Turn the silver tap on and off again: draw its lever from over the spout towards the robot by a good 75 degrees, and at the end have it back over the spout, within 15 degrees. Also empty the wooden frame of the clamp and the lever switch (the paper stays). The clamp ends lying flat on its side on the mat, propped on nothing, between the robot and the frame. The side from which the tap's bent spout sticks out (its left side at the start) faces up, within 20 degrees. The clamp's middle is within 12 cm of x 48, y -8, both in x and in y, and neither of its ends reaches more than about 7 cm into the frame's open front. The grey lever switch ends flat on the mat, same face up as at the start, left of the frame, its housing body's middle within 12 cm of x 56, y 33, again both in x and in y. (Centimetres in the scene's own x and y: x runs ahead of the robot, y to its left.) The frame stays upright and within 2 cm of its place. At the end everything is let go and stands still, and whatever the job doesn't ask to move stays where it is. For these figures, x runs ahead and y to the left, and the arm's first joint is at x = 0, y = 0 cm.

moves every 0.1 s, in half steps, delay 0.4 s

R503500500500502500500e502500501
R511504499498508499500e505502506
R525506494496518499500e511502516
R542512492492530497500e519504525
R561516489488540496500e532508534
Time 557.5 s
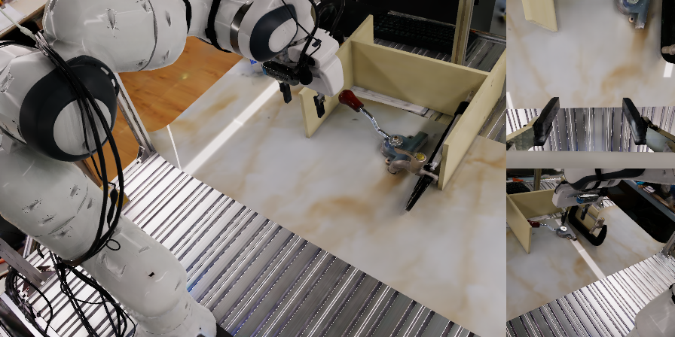C548 R494680447499600504575503434080e420579358

R580520488486548495500e545512543
R591524490486556495500e557514547
R599526486485562496500e569518545
R605528482487568497500e579522541
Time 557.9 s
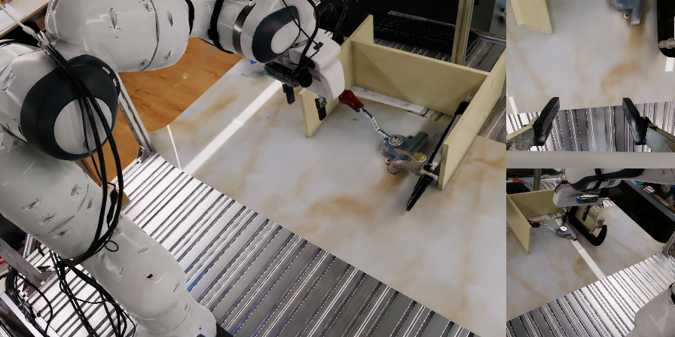C548 R497681445500600502567502425080e422580360

R610526479490574497500e587526532
R614524477492576497500e595528518
R615518472496578499500e600530504
R615512472498578499500e600532491
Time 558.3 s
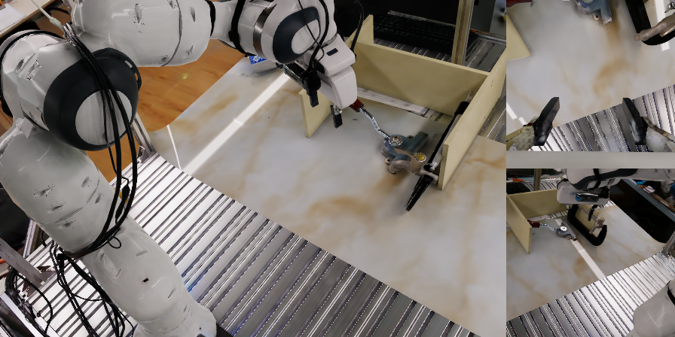C548 R509685442502600496541496409080e429581364

R612504473501578498500e599534480
R608498472504576498500e593534471
R600492471507572500500e585534462
R594486469507566500500e576532457
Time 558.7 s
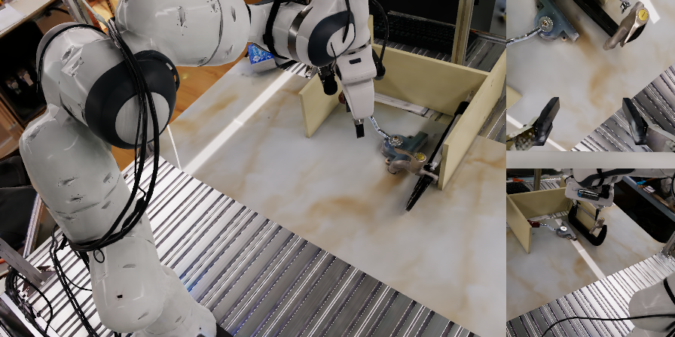C548 R524689437501600493502493400080e440584366

R587482469508558499500e566530457
R576480473508550499500e555526459
R559480480507538500500e542522465
R540482488504526501500e532516474
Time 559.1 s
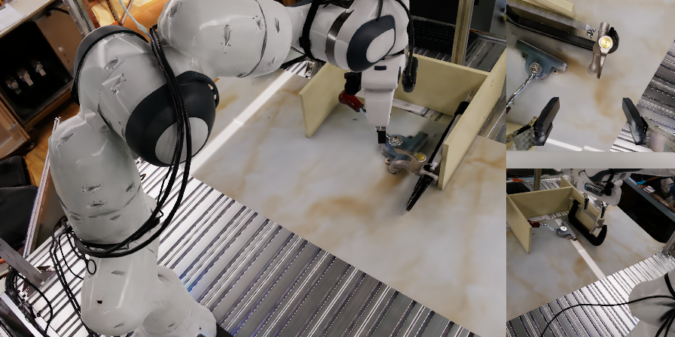C548 R539689431500600496464496407080e451588362

R524488496502514501500e522512484
R513490503500508500500
R508492503
R506494502
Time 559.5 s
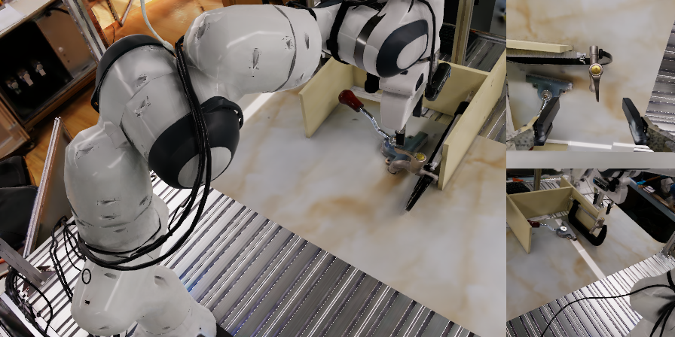C548 R548687426500600500444500417080e457591357

R506494502
R507494500
R507494500
R506498499
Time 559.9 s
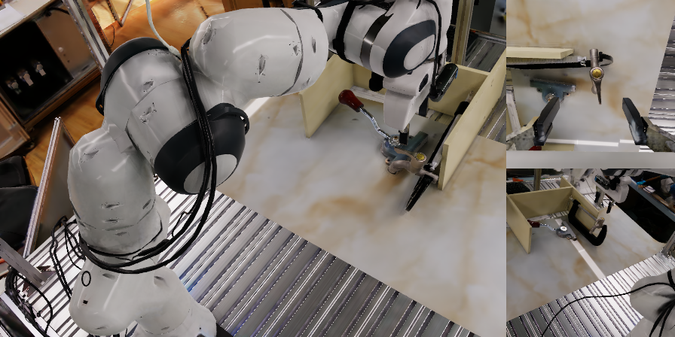C548 R549687427500600501441501419080e458591356

hold
hold
hold
hold
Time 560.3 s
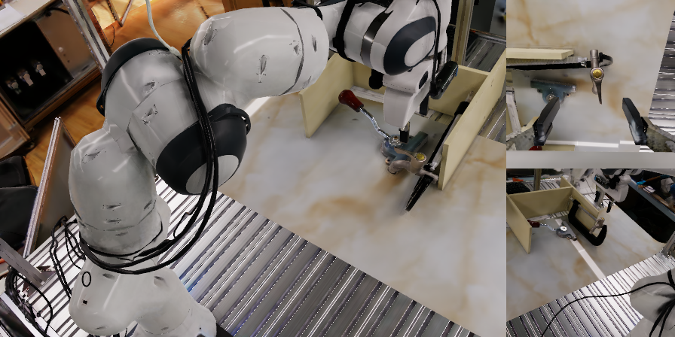C548 R549686427500600500441500419080e458592356

hold
hold
hold
Re513508477
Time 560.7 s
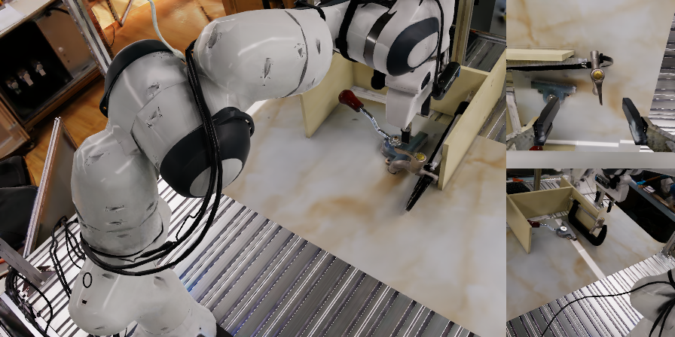C548 R550686426500600500441500419080e459592355

Re530518455
Re544532436
R500504503e555544426
R502508504505500504500e561554424
R502508507e565562426
R501504511e562566432
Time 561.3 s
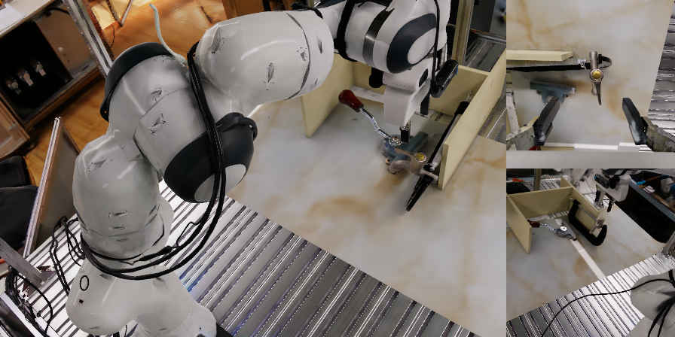C548 R549685426501600498441499419080e462594351

R499498512e559570437
R497496508e552570442
R496494502
R496494499
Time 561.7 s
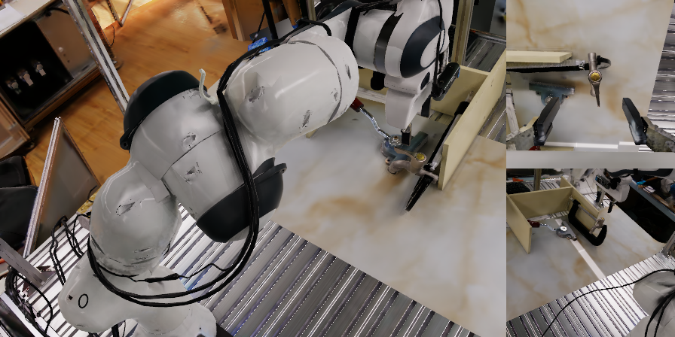C548 R550687426500600499441499419080e469601341

R498496496
R498496493494498495500
R495496494494498495500
R495496494495500496500
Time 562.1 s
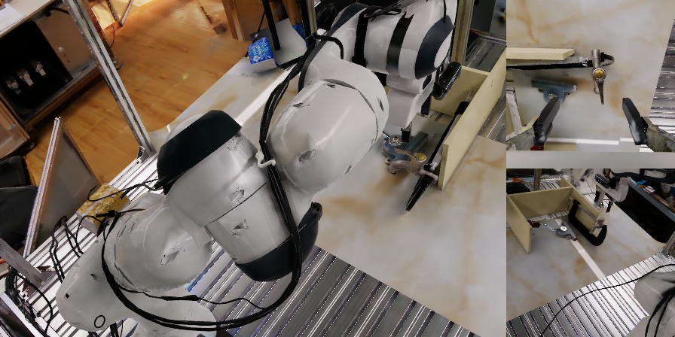C548 R550687427498600502441501419080e476609334

R496500495
R498504493
R498504493
R498502493
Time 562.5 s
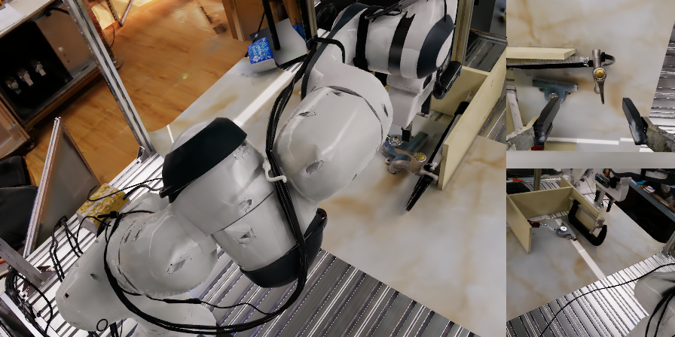C548 R550686427499600501441500419080e477611333

R499500494
R502498494
R501498496
hold
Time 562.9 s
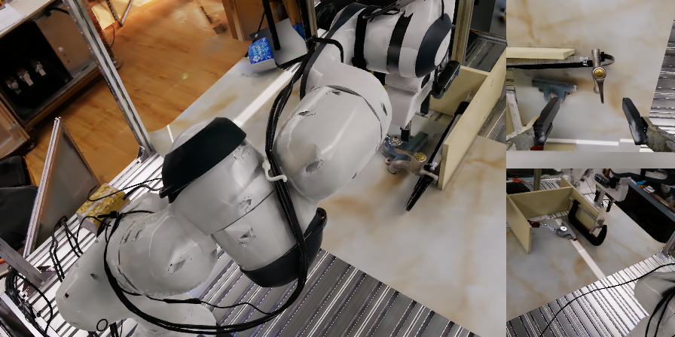C548 R549686427499600501441500419080e477611333

hold
hold
hold
hold
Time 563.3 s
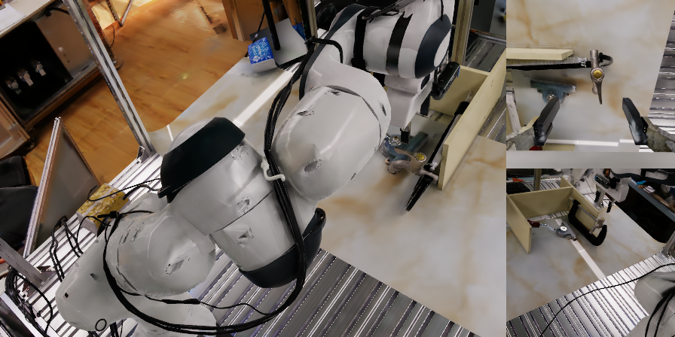C548 R549686426499600500441500419080e476610333

hold
hold
hold
hold
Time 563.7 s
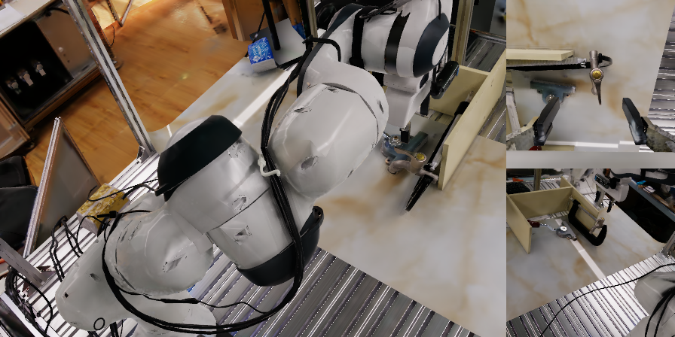C548 R549686426500600500441500419080e476610333

hold
R492512501507496508487
R484524501512492514487
R477536500517488521480
R472544501522484524486
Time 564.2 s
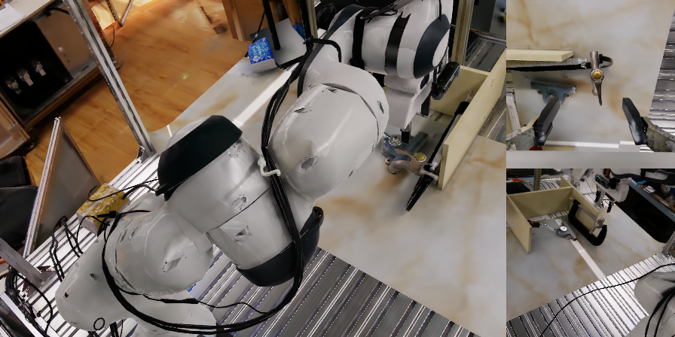C548 R550686426500600500441500419080e476610333

R471550505526484528481
R470552510530484530487
R471552515529486528480
R473548519526488525486
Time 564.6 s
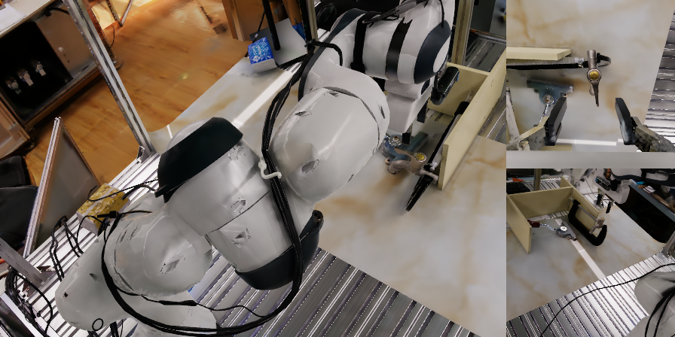C548 R548689424496600501443499418055e476611331

R476540522523490520493
R479528521518492516500
R481522521516492512491
R484518521513494510492
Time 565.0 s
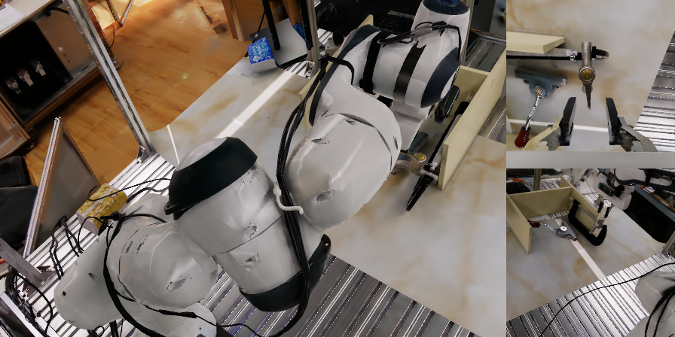C548 R545696423487599509448500415029e478615327

R485520519513494510500
R485522519511494509500
R485524519511494509500
R488520519511494509500
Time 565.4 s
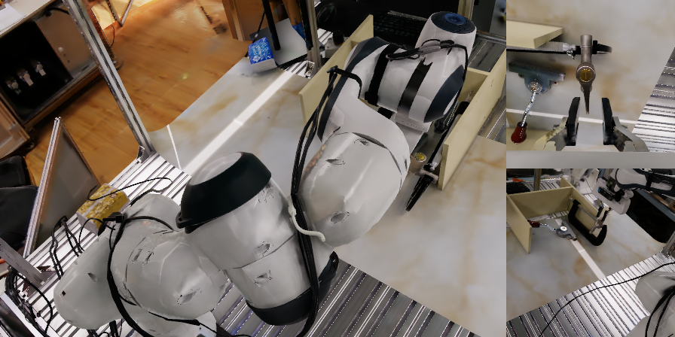C548 R543700424483598512449502414021e480619325

R488514519511494509500
R491510518511496509500
R494508518510496507500
R494506518511496506500
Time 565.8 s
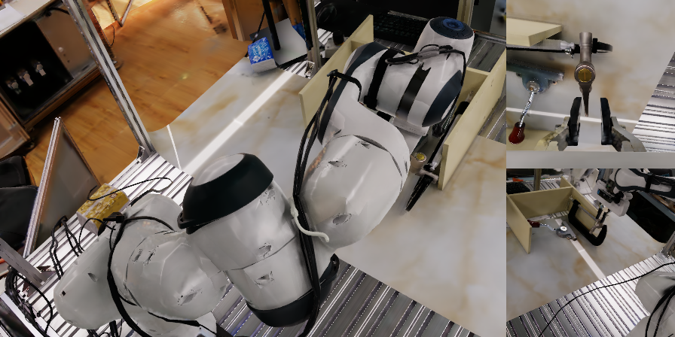C548 R542703424482598512449501414021e480619325

R494506518510496507500
R492506517510496507500
R495504514508496506500
R497498510505498504500
R502494507
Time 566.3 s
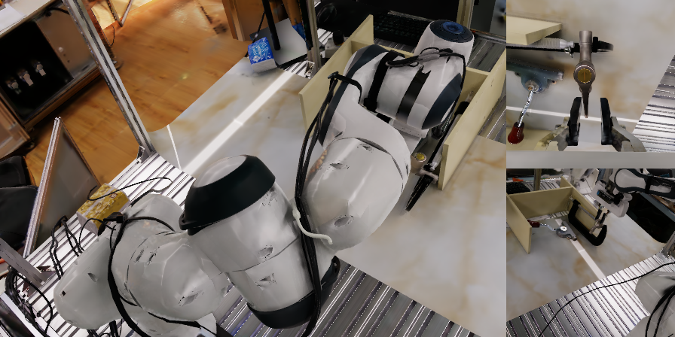C548 R542703425482597513450502414021e481620324

R504492501
R505494496
R502496494
R499500494
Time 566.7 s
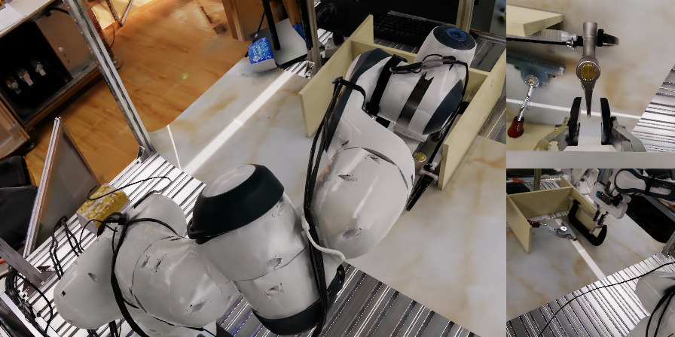C548 R541705427479596517451504413021e482623324

R499500494
R498500496
R500500497
hold
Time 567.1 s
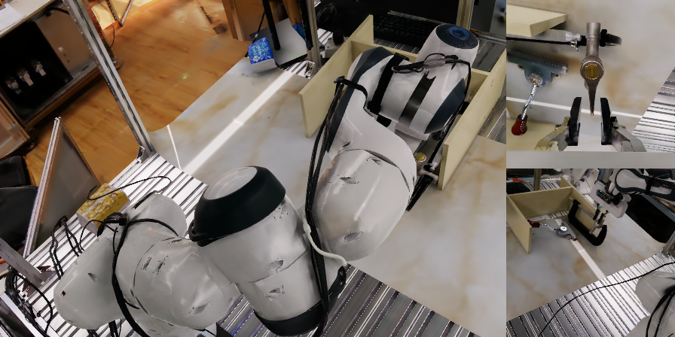C548 R541704427479596517451505413021e482624323

hold
R501500498498500499495
R501500498498500499495
R501500498498500499495
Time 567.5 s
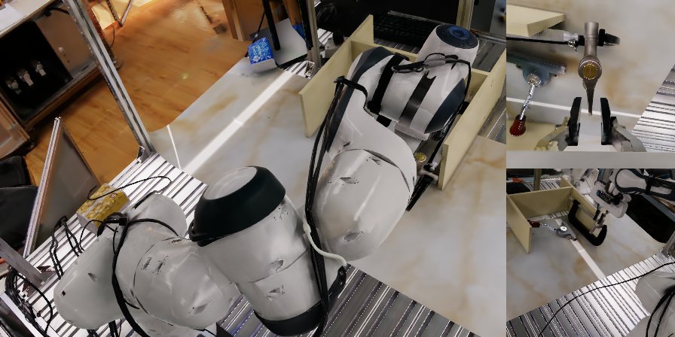C548 R541704427478596517451504413021e482624323

R501500498498500499495
R502500497498500499495
R502500497498500499495
R502500497498500499495
R502500497498500499495
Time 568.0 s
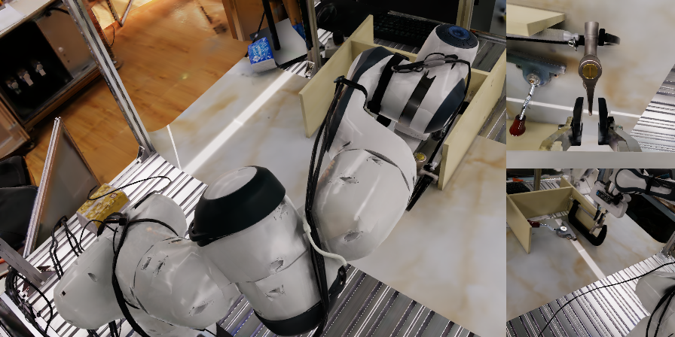C548 R541704427478596517451504413013e482623324

R502500497498500499495
R502500497498500499495
R502500497498500499495
R502500494500492497509
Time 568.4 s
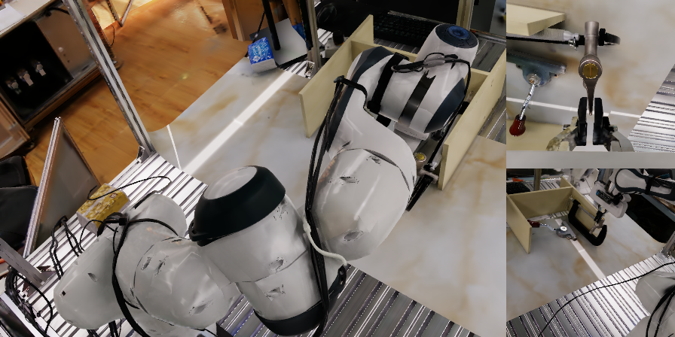C548 R541704427478596517451504413006e482623324

R499500492504482495500
R497502488506470492500
R495502484509460492500
R493502480510454490500
R493504477511452489500
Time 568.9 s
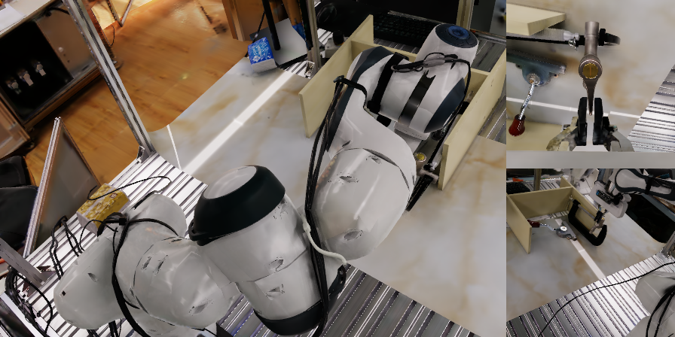C548 R541704426478596516454504412006e482623324

R491504478514450488500
R490506480516450489500
R491506483516450489500
R491506483517450491500
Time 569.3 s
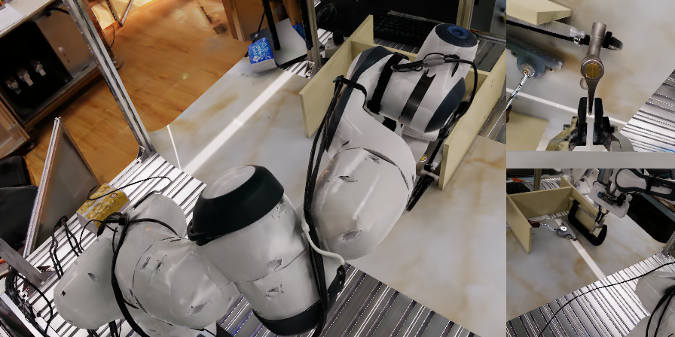C548 R541704424478597514474508404006e481623323

R489506484519450492500
R490506487519450495500
R491508488519450495500
R490508490519450495500
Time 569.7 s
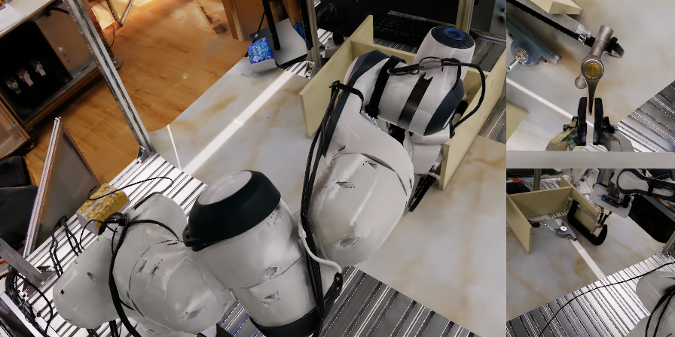C548 R541704421480597511500512401006e481623321

R492508491519450495500
R493508492522450494500
R495508494522450494500
R494508495522450494500
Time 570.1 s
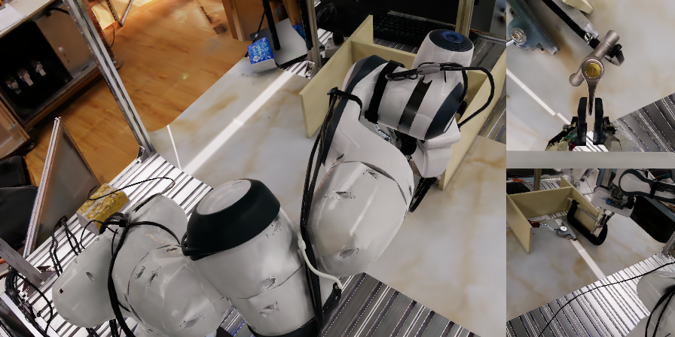C548 R541705418481598510526515404007e480624318

R495508496521450496500
R497508498521450496500
R498508499522448497500
R500508500522448497500
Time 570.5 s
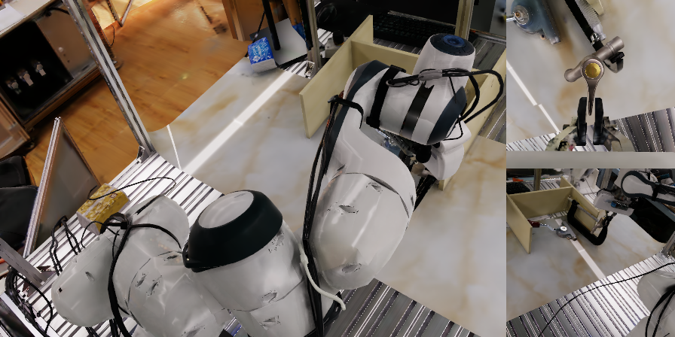C548 R542706415482598510550517415007e480626316

R500508503521454499500
R499506504520460500500
R498506506519470502500
R495504509517476501500
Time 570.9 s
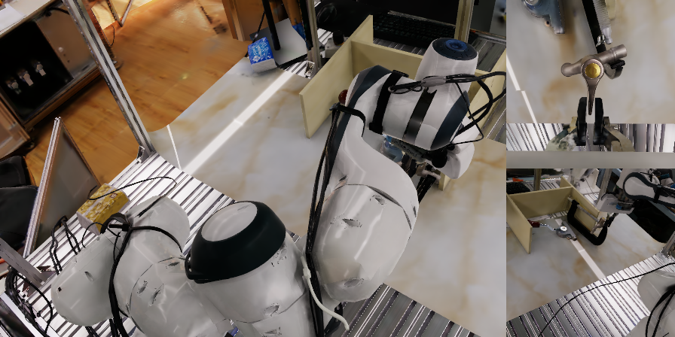C548 R544706413483598509571519432007e480629314

R494504511516486502500
R493504512514492501500
R493502512513496503500
R493502512513498503500
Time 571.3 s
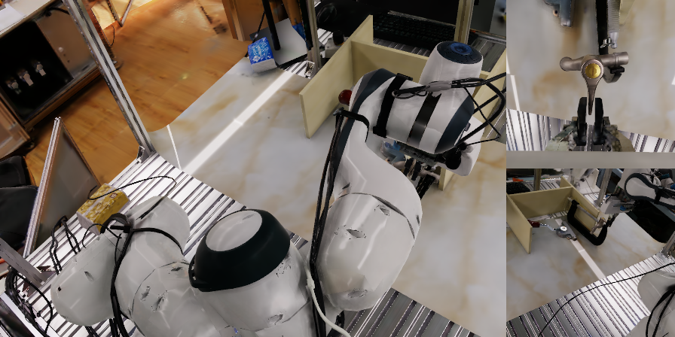C548 R545707412482598509582520446007e481631313

R493502512513498503500
R492502514513498503500
R492502514512500504500
R492502514512500504500
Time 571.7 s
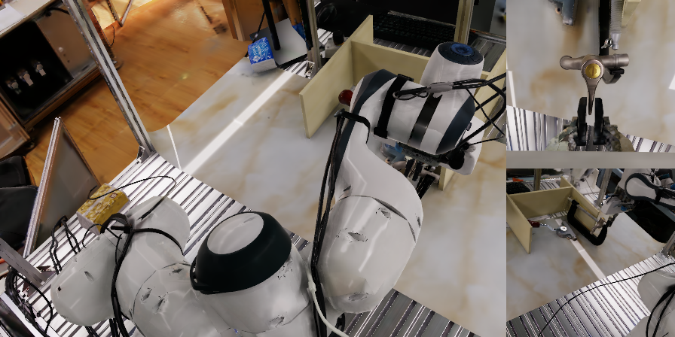C548 R545707411483598509583520449007e481632313

R492502514508500503500
R493504512
R494504511
R497504508
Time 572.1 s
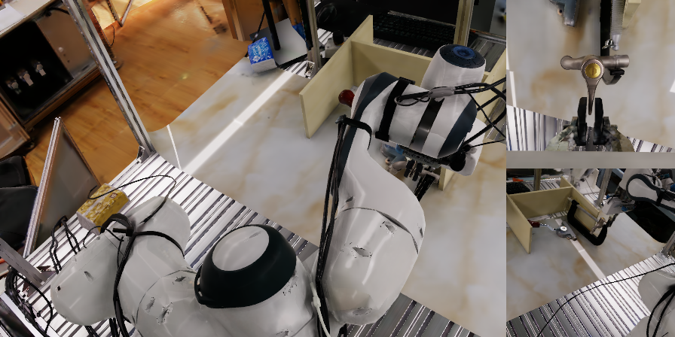C548 R545707412482597513583522450006e481635311

R498504506
R501504506
R502502504
R503502502
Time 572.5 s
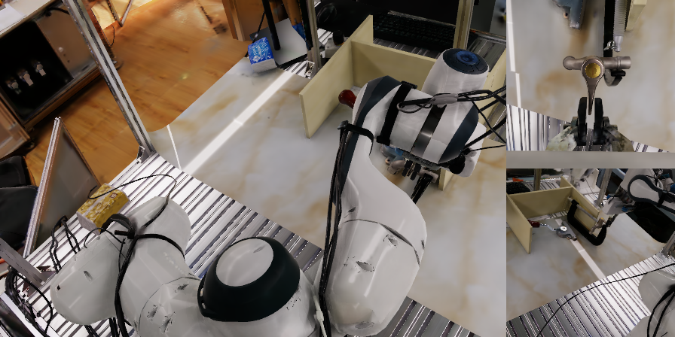C548 R544707412481597515583525451006e481638309

R503502502
R504502501
R506502499
R506502499
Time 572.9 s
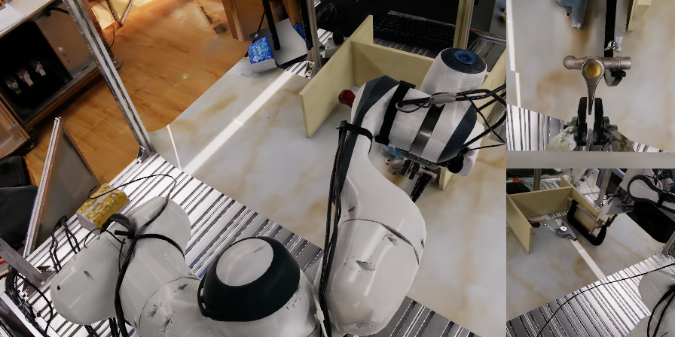C548 R543707413480597515584525451006e481638310

R505502496
R505502496
R503500502496506499490
R500498507496510499494
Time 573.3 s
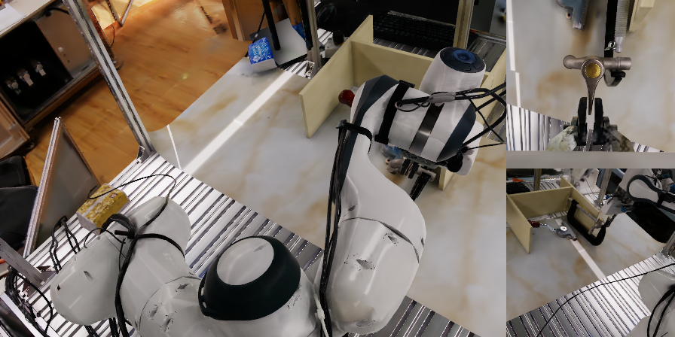C548 R543707414481597515584525451006e481638310

R500490507496510499495
R502482501496510499495
R504474495496508499495
R505466491496508499495
R506462489496506499495
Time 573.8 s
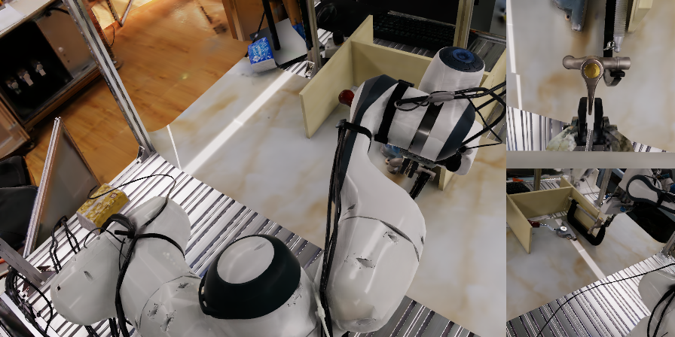C548 R543707415481597515582524448006e482637310

R509460489
R511462486497498498495
R512464484495496496495
R513466483495494496495
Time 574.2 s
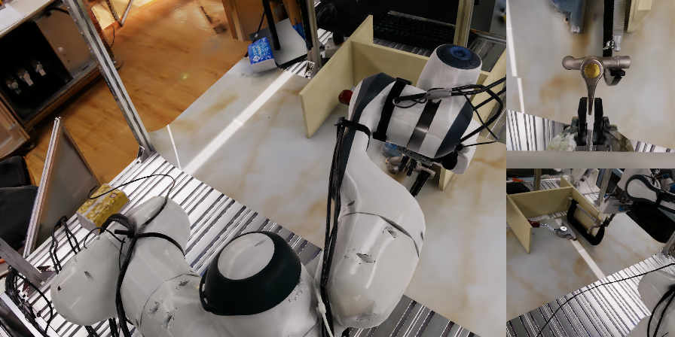C548 R543707415481597515580524445006e482637311

R515470481495490496495
R515472481495490496495
R513474483495490496495
R509480485495492496495
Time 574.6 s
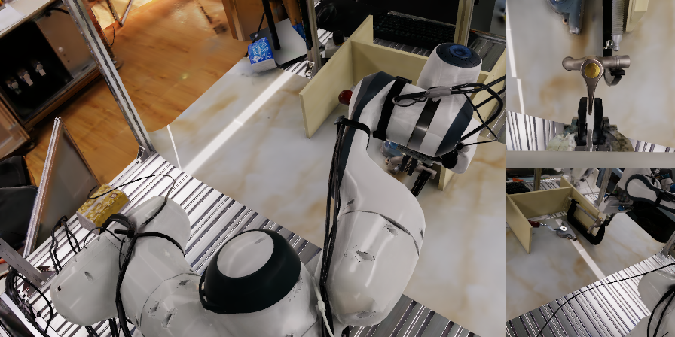C548 R543707415482597515580523444006e482637311

R508484486495494496495
R507484488495494496495
R505490486495494496495
R504496488495494496495
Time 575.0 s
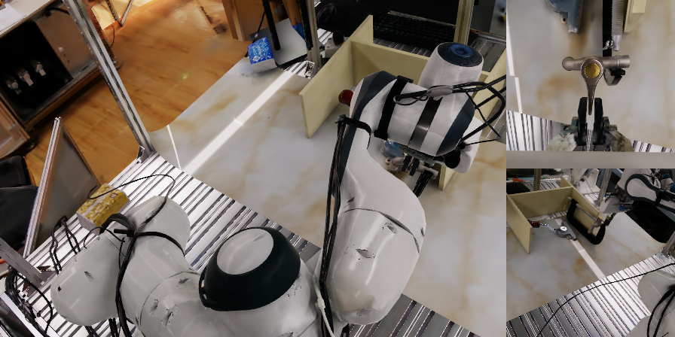C548 R544707415482597514581523446006e482636312

R504494488497494498495
R503498490497494498495
R503502490497494498495
R503502490497494498495
R503502490497494498495
R503502490497494498495
R503502490497494498495
R503502490497496498495
R502502491
R502502491
R502500491
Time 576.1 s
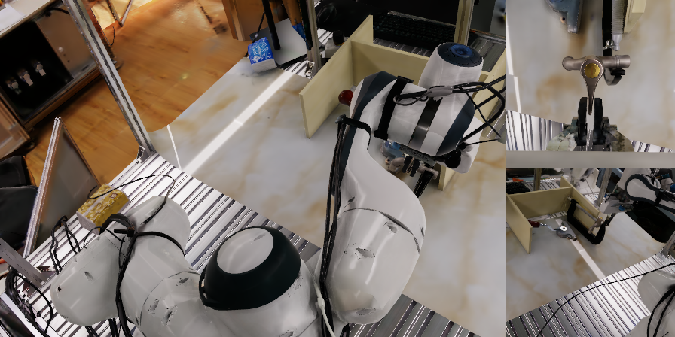C548 R544707415482598513582522447006e482636312

R502500491
R502500491
R502500491
R500500493
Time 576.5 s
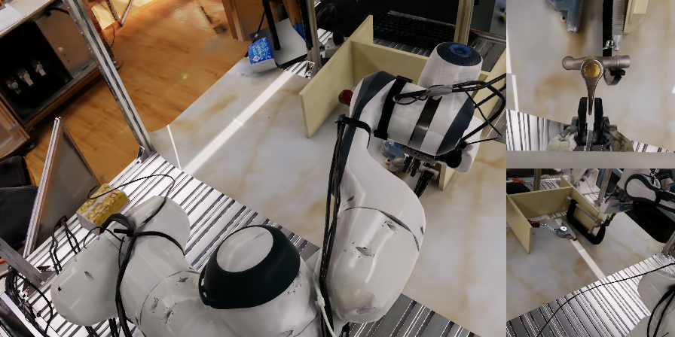C548 R545707414483598513583521448006e482636312

R500500493
R500500493
R500500493
R499500494
R499500494
R499500494
R499500494
R499500494
R499500494
R498502496
R498502496
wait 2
